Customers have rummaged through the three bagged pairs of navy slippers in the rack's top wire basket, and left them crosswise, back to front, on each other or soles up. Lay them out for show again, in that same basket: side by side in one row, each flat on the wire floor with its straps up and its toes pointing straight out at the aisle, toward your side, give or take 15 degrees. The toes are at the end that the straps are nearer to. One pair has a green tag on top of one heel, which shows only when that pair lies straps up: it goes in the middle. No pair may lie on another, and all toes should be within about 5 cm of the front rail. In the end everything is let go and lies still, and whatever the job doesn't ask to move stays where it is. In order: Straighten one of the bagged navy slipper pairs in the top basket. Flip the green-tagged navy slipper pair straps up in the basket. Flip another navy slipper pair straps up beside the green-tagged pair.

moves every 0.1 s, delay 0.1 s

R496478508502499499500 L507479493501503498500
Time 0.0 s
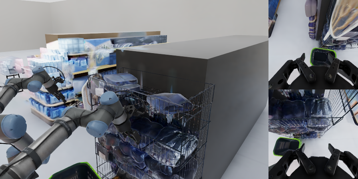C518 R496643473534588533572499430087 L360640604533587536574500432087

R493456516503499497500 L515457486503506497500
R490439522505498496500 L520440481504508495500
R490440521505499496500 L520441480504508496500
R490441521505498496500 L520441481503508495500
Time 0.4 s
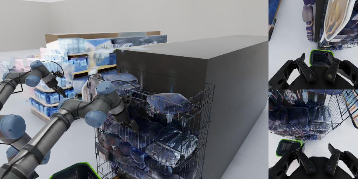C518 R493628479536586537573499431087 L365625599539585536569499428087

R490440522505499496500 L521441481503508496500
R492441524504498496500 L523441483503508495500
R493441525504499496500 L524442483504507496500
R495442528504498496500 L527442485504507496500
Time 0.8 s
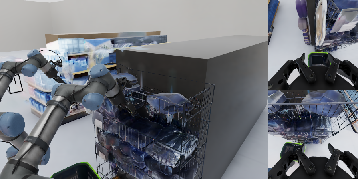C518 R490606487539581543574500433087 L373604592547581535561499421087

R495443529505499496500 L528443486503507496500
R497444532504498497500 L530444488502507496500
R498445533504499497500 L531444489502506496500
R500446534503499497500 L534445490503506496500
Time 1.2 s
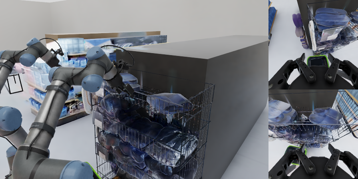C518 R488585498542577548575500434087 L383583587554577534554499416087

R501446535504499497500 L534445491503506497500
R501446535503499497500 L534446491503506497500
R501446536503499497500 L534445491502506497500
R500466523 L522466495501504498500
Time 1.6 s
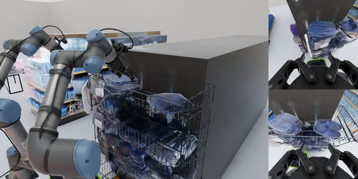C518 R488566510544573552576500435087 L396563584560573533548500412087

R501486510 L510486498
hold
hold
hold
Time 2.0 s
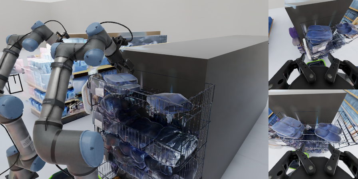C518 R488560515545572553576500436087 L400557583562572531545500411087

hold
R504503502500497500500
R508507504500493500500
R512510506499491500500
R512510506499491500500
R512510506499492500500
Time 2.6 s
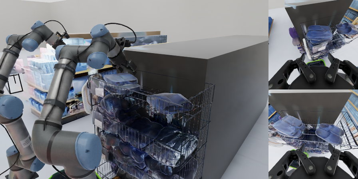C518 R491562516541572555581500441087 L400557583562572531545500411087

R508508505499494500500
R508508505499494500500
R509508506499493500500
R512510506499492500500
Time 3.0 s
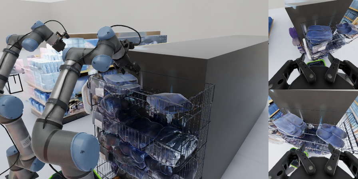C518 R494565518535573558586499449087 L400557583562572531545500411087

R512511506499492500500
R512511506499492500500
R509508505499494500500
R508507505499494501500
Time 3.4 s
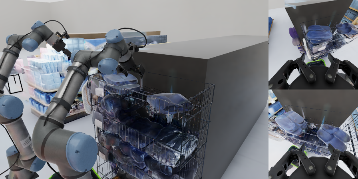C518 R499569520529574561591498458087 L400557583562572531545500411087

R509508506499493501500
R512510506499492500500
R512510507499492500500
R511510506499492500500
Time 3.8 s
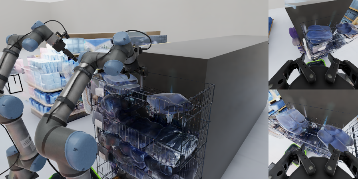C518 R502572522524575562594498466087 L400557583562572531545500411087

R508507505499494500500
R508507505499494500500
R509508505499493500500
R512510506499491500500
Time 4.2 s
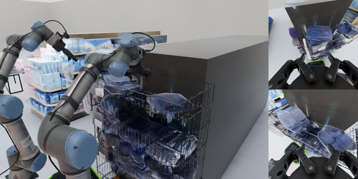C518 R505575524518575563597498475087 L400557583562572531545500411087

R512510506499491500500
R512510507499492500500
R509507504499494500500
R508507504499494500500
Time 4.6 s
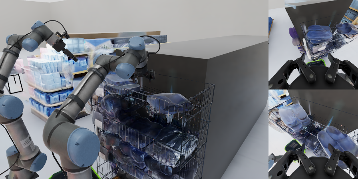C518 R509578526512576564599498484087 L400557583562572531545500411087

R509508505499493500500
R512511507499492501500
R512510506499492501500
R512510506499492500500
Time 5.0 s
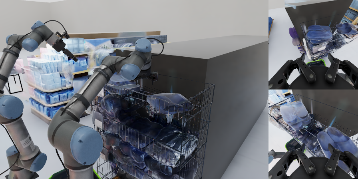C518 R513581528505577564600498494087 L400557583562572531545500411087

R508507504499494500500
R508507505499494500500
R509508505499493500500
R512511506499491500500
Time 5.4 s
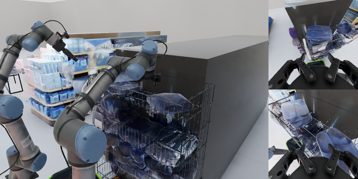C518 R515583529501578563600498501087 L400557583562572531545500411087

R512511506499491500500
R512510506499492500500
R508507504499494500500
R508507504499494500500
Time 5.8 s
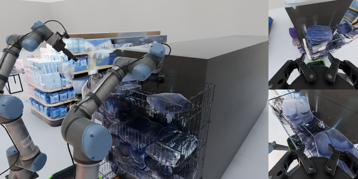C518 R520587531493578562599498513087 L400557583562572531545500411087

R509508504499493501500
R512510506499492500500
R511509505499493500500
R509509505499494500500
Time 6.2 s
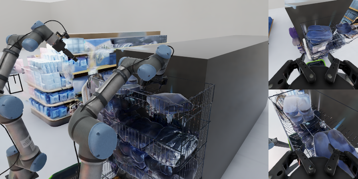C518 R523590533488579560598498522087 L400557583562572531545500411087

R508508504499494501500
R506506503499496501500
R506505502499496500500
R506506502499497500500
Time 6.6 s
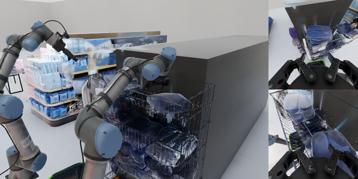C518 R526593534483580558596499528087 L400557583562572531545500411087

R506506502499496500500
R506506501500497500500
R505505501500497500500
R505505501500497500500
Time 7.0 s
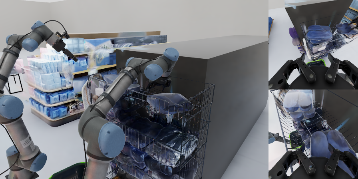C518 R528594535481580557595499532087 L400557583562572531545500411087

R504504501
R504504501499498500500
R503504501499498500500
R503503501
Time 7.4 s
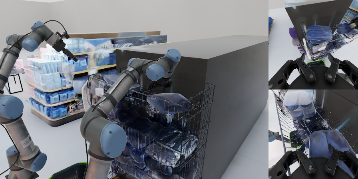C518 R529596535480580556594499535087 L400557583562572531545500411087

R503503500500498500500
R503502501
R502503501
R502503501500499501500
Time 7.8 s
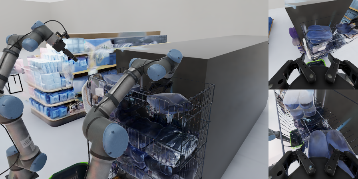C518 R530597535479580556593499537087 L400557583562572531545500411087

R502503501
R502502500500498500500
R502502500
R503503500
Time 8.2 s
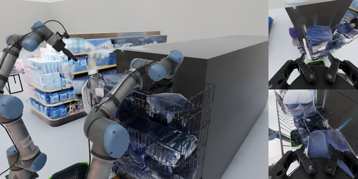C518 R531597535477580555592500538087 L400557583562572531545500411087

R503503501499499500500
R503503501
R502503501499498500500
R502502501
